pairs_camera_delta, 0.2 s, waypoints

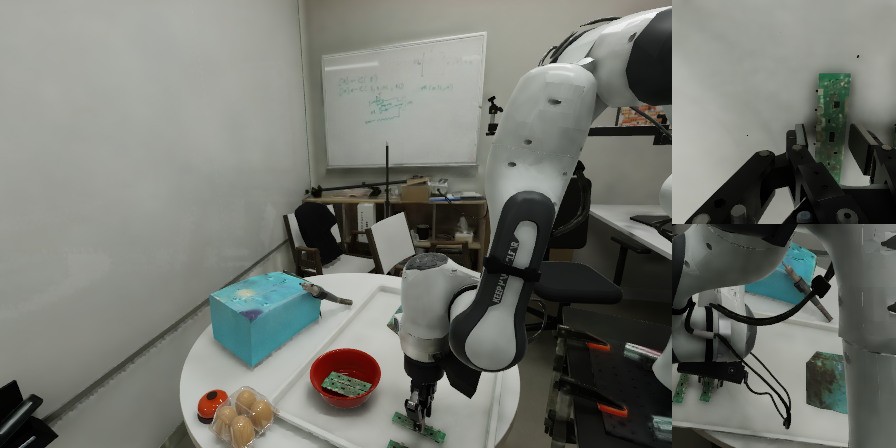R 173 388 652, 5 96 28, -55 26 -79, 38. Camera 590, -5 -96 -27

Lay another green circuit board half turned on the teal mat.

position x=-4 y=+12 z=+1 rotation rx=-0.8 ry=+0.1 rz=+0.3 grip=-1
